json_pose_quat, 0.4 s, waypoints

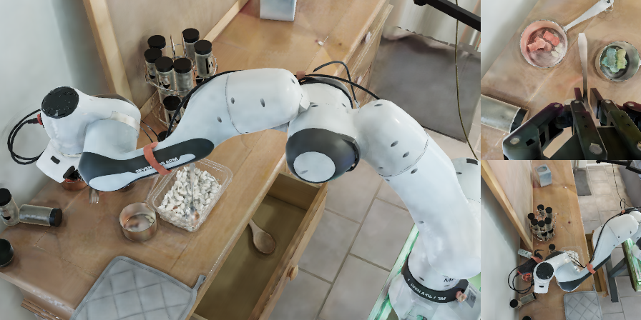R 758 213 372, 17 -19 -97, -74 -67 0, 16. Camera 20 768 1462, 33 -55 -77, -85 -52 0
{"arm": {"position": [0.758, 0.213, 0.372], "rotation": [0.053, 0.905, -0.404, 0.118], "gripper": 0.016}}

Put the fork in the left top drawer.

{"arm": {"position": [0.666, 0.166, 0.412], "rotation": [0.071, 0.804, -0.582, 0.101], "gripper": 0.000}}
